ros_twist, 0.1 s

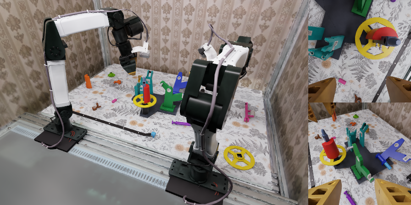R 270 -205 276, 42 79 -45, 89 -46 1, 39. L 277 80 235, 12 -25 -96, -91 -41 0, 60. Camera -405 -304 598, 76 31 -58, 38 -92 0

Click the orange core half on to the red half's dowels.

right_twist: {linear: {x: 0.000, y: 0.000, z: 0.000}, angular: {x: 0.00, y: 0.00, z: 0.00}}
right_gripper: {position: 0.040}
left_twist: {linear: {x: 0.045, y: 0.139, z: -0.028}, angular: {x: 0.02, y: 0.01, z: 0.22}}
left_gripper: {position: 0.062}
